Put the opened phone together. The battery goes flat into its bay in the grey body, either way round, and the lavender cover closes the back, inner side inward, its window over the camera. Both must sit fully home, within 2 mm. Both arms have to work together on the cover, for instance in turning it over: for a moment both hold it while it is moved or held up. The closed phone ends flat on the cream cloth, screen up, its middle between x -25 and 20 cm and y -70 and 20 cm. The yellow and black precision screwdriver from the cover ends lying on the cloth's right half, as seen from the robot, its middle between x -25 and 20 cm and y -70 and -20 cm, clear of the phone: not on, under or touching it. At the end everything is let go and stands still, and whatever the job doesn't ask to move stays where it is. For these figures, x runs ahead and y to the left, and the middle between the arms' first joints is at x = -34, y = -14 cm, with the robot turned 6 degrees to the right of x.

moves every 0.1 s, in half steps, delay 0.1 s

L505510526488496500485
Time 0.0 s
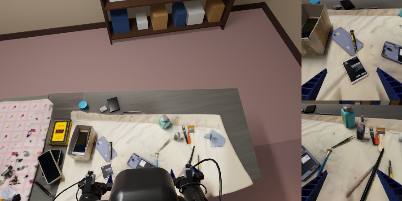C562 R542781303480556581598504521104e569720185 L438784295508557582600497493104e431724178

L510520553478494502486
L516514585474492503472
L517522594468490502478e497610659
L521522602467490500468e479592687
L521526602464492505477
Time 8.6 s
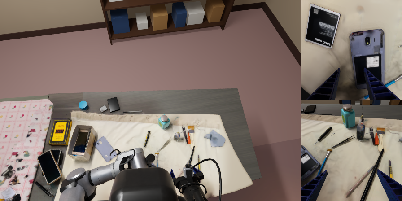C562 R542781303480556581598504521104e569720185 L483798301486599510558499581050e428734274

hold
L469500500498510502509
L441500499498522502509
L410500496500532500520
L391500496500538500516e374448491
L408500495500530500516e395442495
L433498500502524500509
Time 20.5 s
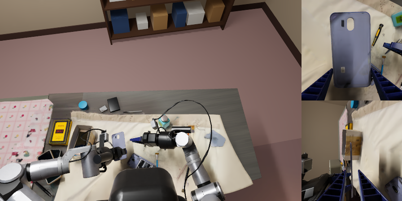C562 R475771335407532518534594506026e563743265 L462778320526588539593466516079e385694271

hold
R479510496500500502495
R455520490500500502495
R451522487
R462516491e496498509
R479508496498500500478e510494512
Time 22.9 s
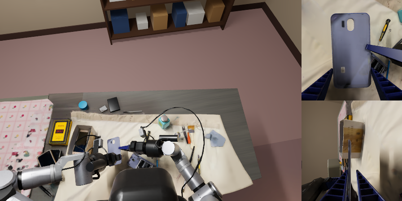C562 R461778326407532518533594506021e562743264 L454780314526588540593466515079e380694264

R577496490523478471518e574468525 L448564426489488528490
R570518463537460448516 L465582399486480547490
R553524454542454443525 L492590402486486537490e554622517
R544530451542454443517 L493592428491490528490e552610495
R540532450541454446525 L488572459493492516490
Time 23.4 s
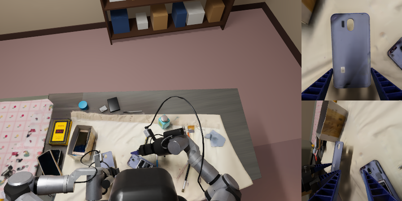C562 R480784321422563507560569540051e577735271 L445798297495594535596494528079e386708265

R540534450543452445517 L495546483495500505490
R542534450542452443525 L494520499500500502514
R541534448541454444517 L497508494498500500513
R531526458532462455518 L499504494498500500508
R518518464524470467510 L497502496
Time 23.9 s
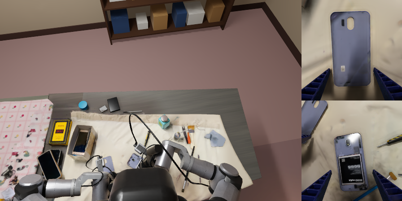C562 R494795308464592514554509583091e577730279 L444806293491594532595499530091e390716264

R507506480511484484505
R494498489 L498502498
R494496499
R496496499
R496496499
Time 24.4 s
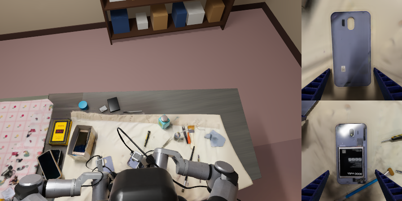C562 R495796306470594516549500587096e575730280 L444806293490594532595499530091e389715264

R496496499
R496498499
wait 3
R498524500500500500495 L500468500501500496500
R496548501500500500495 L500434502502500491500
R502552498500500498495 L504416522508500468500
R504540499 L506414531511500447500
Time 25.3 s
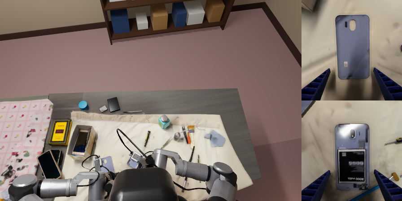C562 R494802306469594517549500587091e574731279 L444798293497594533595492530091e385709261

R504522499 L495426529512500443505
R504508499 L497438529513500441505e456390415
R500504500500500500473 L492456524510498453500
R500504500500500500473 L488466523508498464500
R502502500500502500485 L494482511503500483500
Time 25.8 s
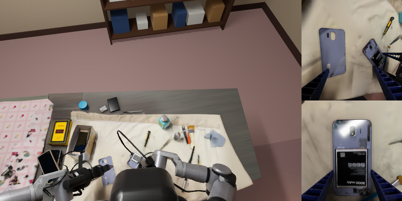C562 R494805306470594516548500587077e574732278 L445782300541582541580446527095e372683245

R502502500500502500487 L492498503
R502504500500500500487
R502504500500500500487
hold
hold
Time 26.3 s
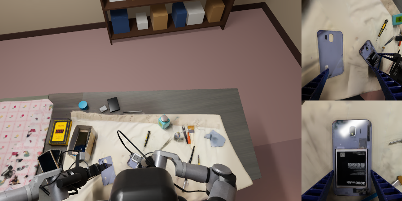C562 R494805306469594517549500587077e574732278 L444781301544580542578443527095e371680243

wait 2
R502502500500500500514
R502502500500500500505
R502504500
R502504502
hold
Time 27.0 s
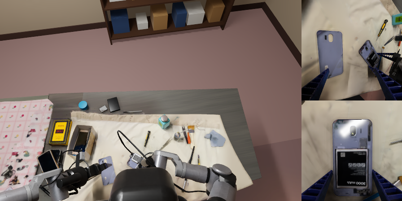C562 R494806306469594516549501587082e574732278 L444781301544580542578443527095e371680244

hold
R502500500500500500481
R500502500500500500481
R500502500500500500487
R500500500500500500487
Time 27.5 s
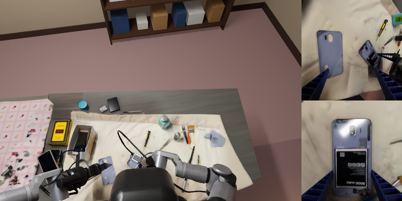C562 R494806306469594517549500587077e575732278 L444781301544580542578443527095e372680245

R500500500500500500487
hold
R496464503495504505490 L501494508500500490500
R492426503490510510490 L505486515499500482500
R479408518480522526490 L500480531497500474500
R471412520468530538490 L503474540495502464500
R474430527465536543490 L496468554496502456500e522474567
R474444527465538543490 L498462547493508448500e518500556
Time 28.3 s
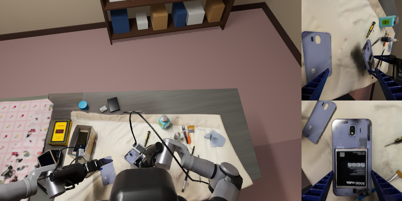C562 R490789308452587504560529575077e578729278 L447776306559569542564428528095e373677251

R478454524463538541490 L499464537488510447500e517524548
R476456525463536541490 L495470538491508453500
R476456525463536541490 L498474543495504460500
R472454523463536541490e488532459 L500474543495502460500
R474456523461536542490e481536455 L504472544496502458500e518576521
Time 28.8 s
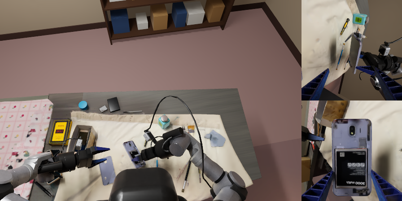C562 R482775314420560500557576532077e581734269 L450765318588534533524408531095e379686263

R473454521461536544490 L502476542495500460500e521584514
R476456523463538541490 L515476540496500466500
R475454521461536542490 L531480535497500472500
R475454521461536544490 L535490522499500484500
R476456523463536543490 L530500509
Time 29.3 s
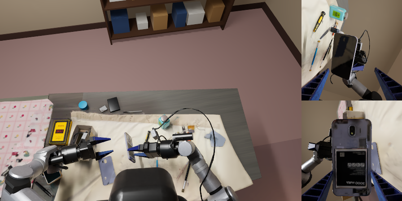C562 R475763319405527514524596485077e575742257 L456759326595509530498406535095e385700269

R481464516470528536490 L527500505
R484470513476522527490 L531496502e499506496
R491480508486512515490 L519496503e499506494
R496488501497502507490 L504498501
R500490502
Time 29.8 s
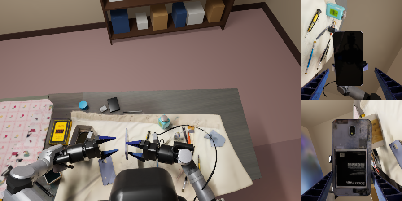C562 R472759322404512526502594466077e569746248 L461759326595509531498406534095e385702269

R500494502
R498494500
R498494500
R498494500
R500494500
hold
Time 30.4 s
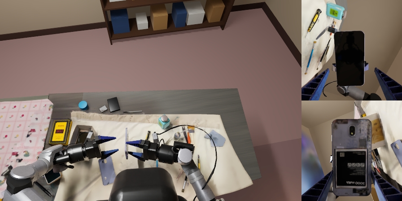C562 R472758322404511526501594466077e569746248 L461759326595509531498406534095e386702269

hold
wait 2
L535502500500500500494
L567504500498500500494
L565498498500500498495
L541496501
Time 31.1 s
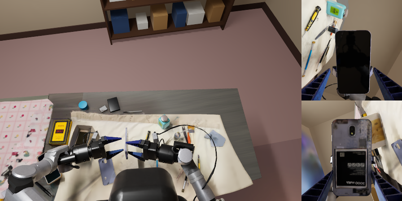C562 R472758322404511526501594467077e569746248 L469761327594510531498406535090e386703270

L518498501500500500474
L506498499500502500475
L500500500500500500487
L500500500500500500487
L500500500500500500487
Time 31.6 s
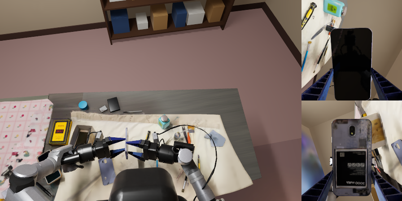C562 R472758322404511526501594467077e569746248 L473760327595509531498406535077e387703271

hold
R500500500500500500515
R500500500500500500515
R540502499500500498511 L476508492500500512490
R582502495 L451516487500502522490
R627506495 L460528479499504541490
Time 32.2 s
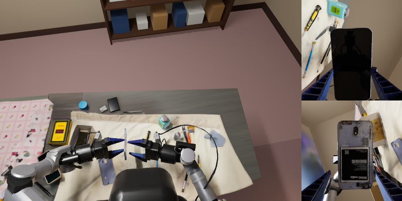C562 R480757321404511526501594466090e573744247 L467762325593518531506406535077e385698270

R645506492 L481538475498504555490
R630508497 L495532470498504555490
R603508497 L496534468500506555490
R555506498 L498534466500506557490
R518508501 L496532468500506557490e526430532
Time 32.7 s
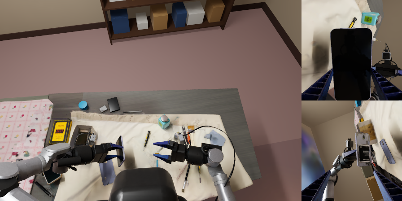C562 R507757320404511526502594467090e584740242 L462775319571564528555424536077e382681269

R502504498 L497532470502510544490e523462526
L497520484500506533490e520476523
L501510494501500526490e515482518
L493520493494510534490e528482531
L493518495495510529490e525486528
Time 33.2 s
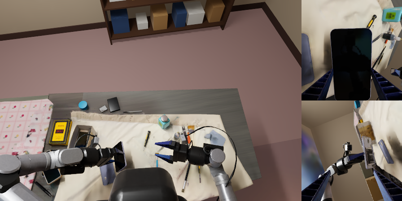C562 R507757319404511526502594467090e585740242 L461779313558579522571439535077e385674274

L492514501500508522490e520490521
L491508508503504514490e512494512
L499500504
hold
hold
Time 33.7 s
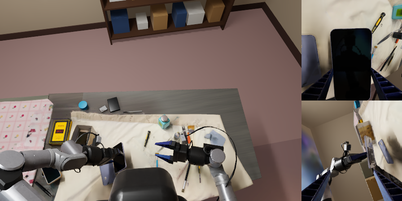C562 R508757319404511526502594466090e585740241 L460781314551584520577446532077e388672276

hold
Le500500502
L504498497e500500500
L508498497500502498490e500500500
L511496494501502496490e500502500
L511494496501502494490e498502498
L515492493501504494490e497502496
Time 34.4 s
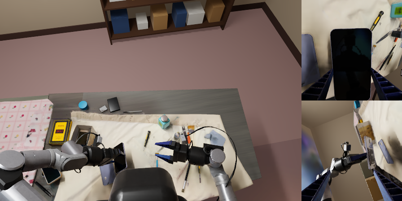C562 R508757319404511526502594466090e585740241 L462780313552583519577444531077e388672276

L513494496503502493490e495504497
L518490497504502491490e495504495
L518488497502502491490e495504495
L518486499504502491490e495504495
L518486501506502491490e495504495
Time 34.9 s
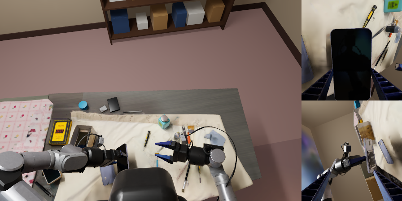C562 R508757319404511526502594466090e585740241 L466778311558579520574439527077e387673275

L516488501504502491490e495504495
L515488503506500491490e495504495
L510490508509498492490e495504495
L507492505507498495490e495504495
L505492507508498497490e495504495
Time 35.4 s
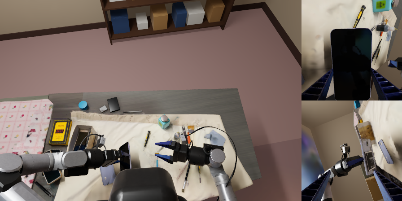C562 R508757319404511526502594466090e585740241 L469776312564573524569432522077e386675274

L504492509509498496490e495504495
L501496508510498498490e495506493
L497500507506498501490e497504496
L493502505507498503490e495504495
L491504506507498503490e492506491
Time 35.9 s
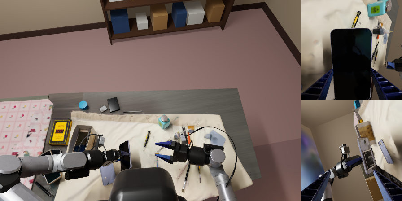C562 R508757319404511526502594466090e585740241 L469775315564571531569430518077e385676273

L488508500505498503490e492510489
L486510501505498505490e492510489
L486512499503498508490e492508491
L485512497501498508490e492508491
L484512493501500506490e492508489
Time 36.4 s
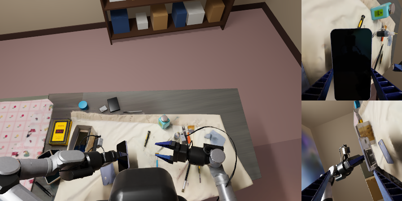C562 R508757319404511526502594466090e585740241 L465778314559573534573434516077e383677271

L486512490501502506490e492506491
L486514488499500508490e495504493
L487514486498502509490e495504495
L489512484497502507490e497504494
L490510488499502504490e497502494
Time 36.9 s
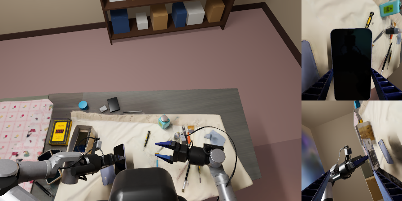C562 R508757319404511526502594466090e585740241 L461782311554578533578439515077e382678270

L491510485499504504490e497502494
L491510485497502505490e497502494
L492508487497502505490e497502496
L496504491e497500496
L497502492498500502490e497500496
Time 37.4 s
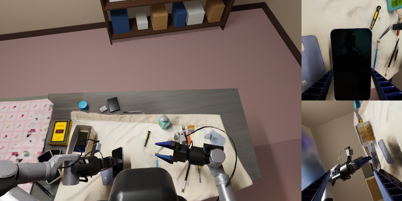C562 R508757319404511526502594466090e585740241 L459785308552580530581443514077e382678269

L497502494e500500498
Le500500498
hold
hold
hold
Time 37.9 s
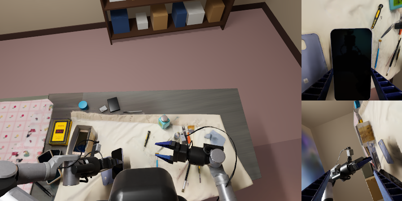C562 R508757319404511526502594466090e585740241 L459785307551581529581444515077e383679270

hold
L500506500498498513490
L500512498496494525490
L506512497497492537490
L504516497496490545490e545540555
L508514499495490548490e563548568
L506518497493488548490
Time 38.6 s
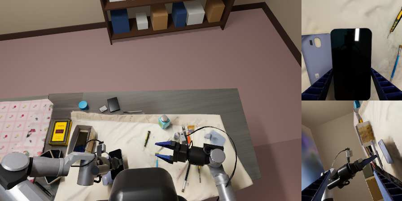C562 R508757319404511526502594466090e585740241 L457790305514595527594478526077e391684280

L505512503497490537490
L501510506499492529490
L499506504499496516490
L501500504
L497498505e495506497
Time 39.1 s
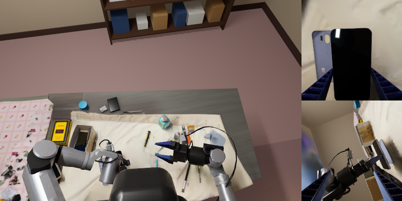C562 R508757319404511526502594466090e585740241 L457793305492597525595499531077e406690291

Le495506495
hold
hold
hold
L466514490
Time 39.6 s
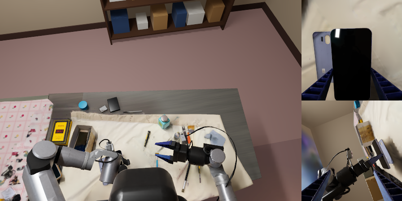C562 R508757319404511526502594466090e585740241 L457792306492596525595500531077e404691290

L433526480
L421544468498500500490
L429554470e444532447
L457550477e466540461
L488538490
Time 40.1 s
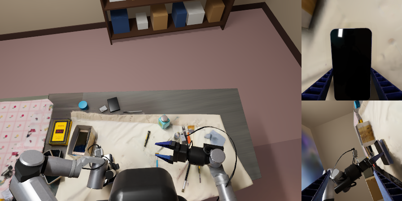C562 R508757319404511526502594466090e585740241 L442801302492596526595500531077e394694282

L506522501
L502518498
L500510498e496518491
L499506496e496514491
L499506496
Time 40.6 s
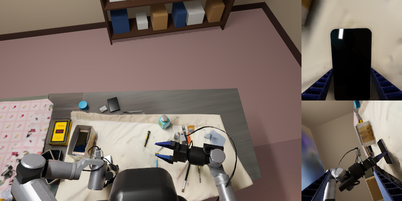C562 R508757319404511526502594466090e585740241 L442806302492596526595499531077e393699280

L499504496
L499504494
L499506496
L499506496
L499504494
L499502494
L499502496
L499502496500500500516
L499500494500500500516
L499484494500500500512
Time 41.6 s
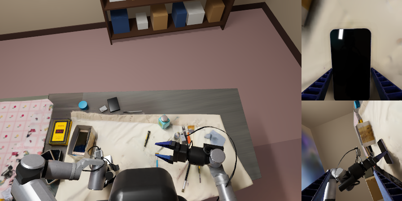C562 R508757319404511526502594466090e585740241 L442806302493596527595499531085e393699279

L499470494e488490492
L503448495e486478492
L506436489
L507444493
L507460493
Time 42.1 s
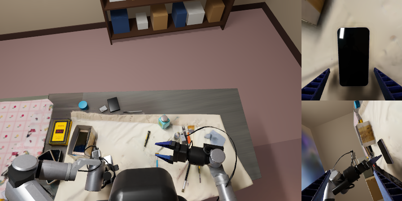C562 R508757319404511526502594466090e585740241 L441794299492596526595499531092e390694278

L505480495
L504492499
hold
hold
hold
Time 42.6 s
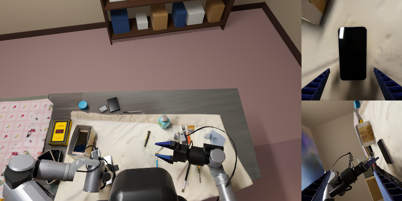C562 R508757319404511526502594466090e585740241 L442792298492596527595499531092e389692278

hold
hold
hold
hold
hold
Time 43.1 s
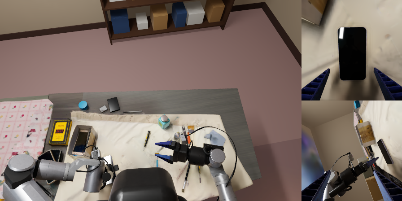C562 R508757319404511526502594466090e585740241 L442791299493596527595499531092e389691278

hold
hold
hold
hold
hold
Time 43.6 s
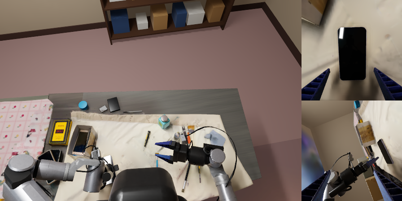C562 R508757319404511526502594466090e585740241 L442791299493596527595499531092e389691278

done
